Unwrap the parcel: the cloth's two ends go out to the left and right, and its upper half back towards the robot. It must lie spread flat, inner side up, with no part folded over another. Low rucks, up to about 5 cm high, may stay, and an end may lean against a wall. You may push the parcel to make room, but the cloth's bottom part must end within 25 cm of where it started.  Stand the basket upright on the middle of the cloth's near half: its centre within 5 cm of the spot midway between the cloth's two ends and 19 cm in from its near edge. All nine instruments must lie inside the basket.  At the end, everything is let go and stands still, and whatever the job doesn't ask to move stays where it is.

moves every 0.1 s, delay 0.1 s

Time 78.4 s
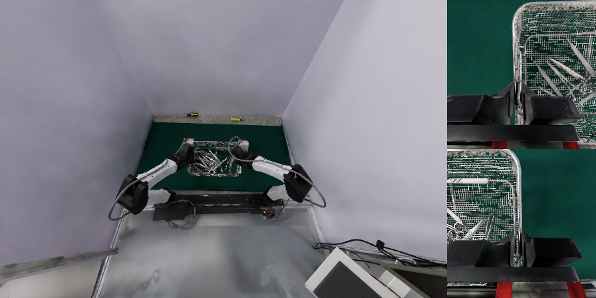C559 R534719359501575567600500498013 L449722362501573568600502497014

R508517486498501498490 L504515491
R509517491499501497490 L505514496
R508517493499502497490 L505515498
R508519493499502497490 L505516498
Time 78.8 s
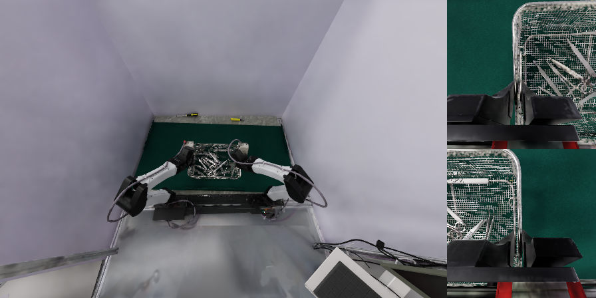C559 R534722357501575566600501498013 L448724359501573568600501497014

R509520493498502497490 L505518498497502500490
R508520492498501497490 L505516498497502500490
R508517493498501496490 L504514498497501500490
R508515493498501496490 L504511498497501500490
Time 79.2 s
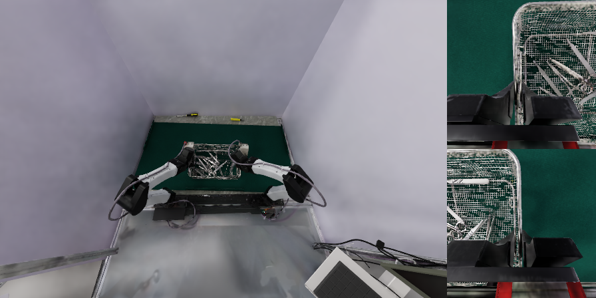C559 R534724357501574567600502497013 L449726360502573569600501497014

R508514493498501496490 L504510498497501500490
R508514493498501496490 L503510497496501500490
R508514493498501496490 L503510497496501500490
R507512493498501496490 L503509497497501500490
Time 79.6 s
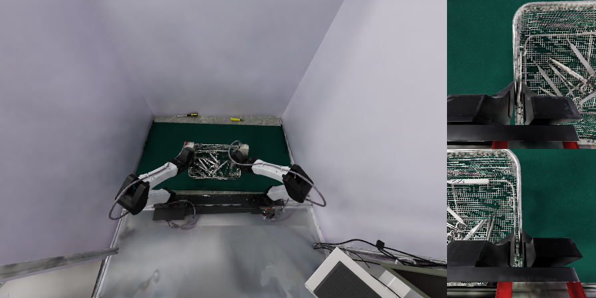C559 R534725357501574567600502497013 L449727360501573569600501497014

R507509494498500496490 L503506497497501500490
R506506495498500496490 L502505496
R505505496498499496490 L501505496
R505503497499499496490 L500504495
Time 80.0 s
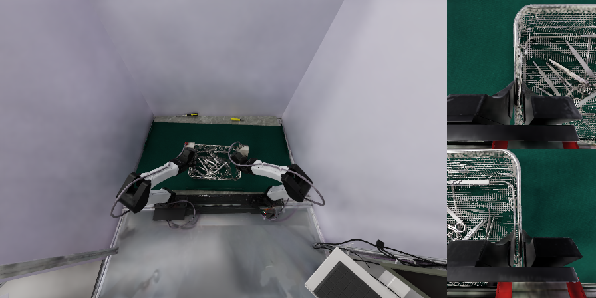C559 R535726356502575566600501496013 L449728360502573568600501496014

R504502497499499497490 L500503495
R504502497499499497490 L500503495
R504502497 L500503495
R504502497 L499503496
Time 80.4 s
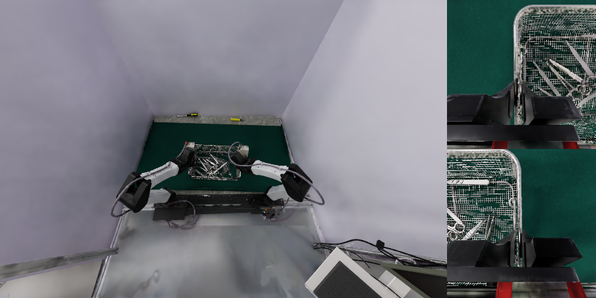C559 R535727356503575567600501496013 L450728360502573568600501496014

R504502498 L499503496
R503501498 L499503496
R503501498 L499502497
R503501498 L499502497
R503501499 L499502497
R503501499 L499502497
R503501498 L499502497
R503501498 L499502497
R503501499 L499502497
R503501499 L499502497
R502501499 L499502498
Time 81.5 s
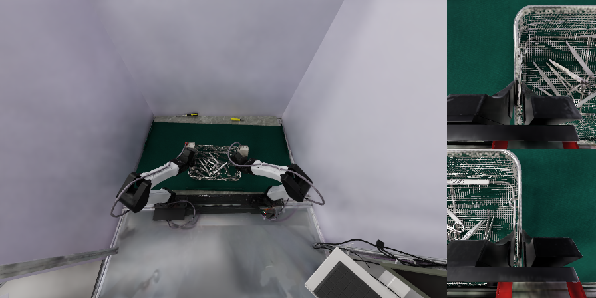C559 R535727355503575566600499496013 L450728360502574568600501496014

R502501499499500499529 L498502498499500500528
R502501499499501500529 L498502498499500500528
R502501499499501500526 L498501499500500501525
R498500500 L498497505503500501500
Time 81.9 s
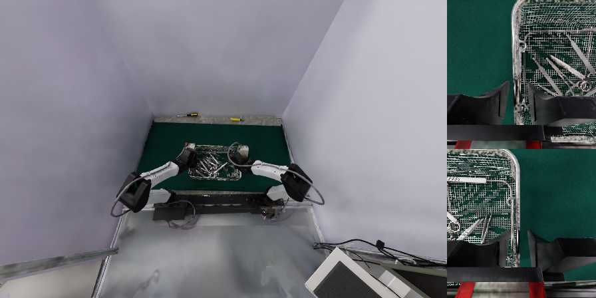C559 R537727355505575566600496497040 L450730357503577564600500495040

R496499501500501503500 L499495508505499501500
R496499501500501504500 L499495508505499500500
R496499501500501504500 L499495508505500500500
R496499501500501503500 L499496507504500501500
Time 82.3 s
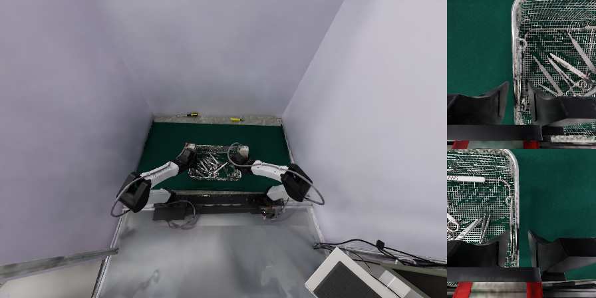C559 R537727355505575566600496497041 L450730357503577564600500495041

R495499501500501503500 L499497505503500501500
R495489498500500503500 L498488500
R497480496 L498480496
R501462494 L495463493
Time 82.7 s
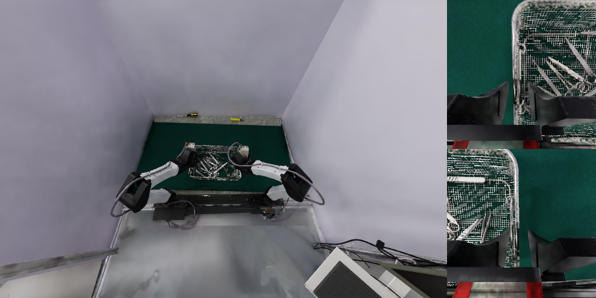C559 R537727355505575566600497496041 L450729359503575566600500496041

R505450492 L492448492
R516447495 L484441496
R527452497497499498500 L473445497
R536459499495499496500 L464454495495501503500
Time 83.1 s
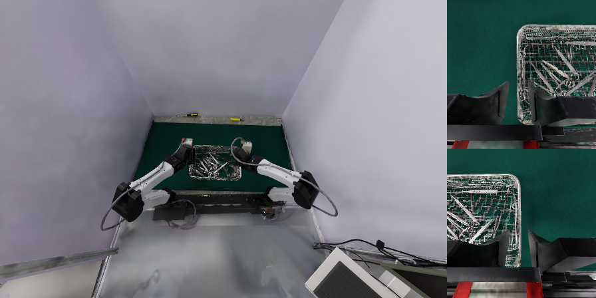C559 R536712355501572569600503496041 L449715359504571570600499496041

R540462500494498494500 L464459493493503503500
R526476497494495494500 L479472491493505501500
R513489494494494494500 L493484490494506500500
R504502492494493495500 L503496489494507499500
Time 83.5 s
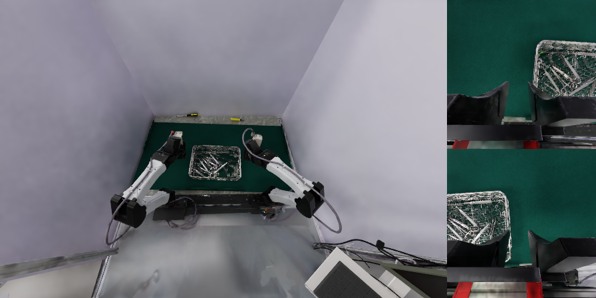C559 R548697358504572569600503491041 L436701361498571570600502501041

R500505493495494496500 L506499490495506499500
R499502496497496497500 L506497494497505498500
R499501498498497498500 L506496496498504498500
R499501499498497498500 L504495498499503498500
